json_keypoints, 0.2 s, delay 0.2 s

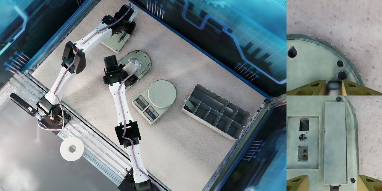R 401 86 89, 55 -10 -83, -17 -99 1, 40. L 632 282 51, 55 5 -83, 9 -100 -1, 13. Camera 138 -195 1281, 17 13 -98, 62 -79 0
{"right": {"points": [334.6, 98.6, 188.6, 405.9, 115.9, 89.0, 395.9, 56.4, 89.8]}, "left": {"points": [565.7, 275.3, 151.1, 633.3, 265.3, 51.1, 630.3, 298.4, 51.3]}}

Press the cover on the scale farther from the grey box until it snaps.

{"right": {"points": [346.2, 94.1, 179.9, 416.4, 101.4, 81.2, 410.4, 65.3, 81.0]}, "left": {"points": [561.5, 274.1, 146.5, 623.7, 271.0, 43.4, 621.9, 290.9, 43.7]}}
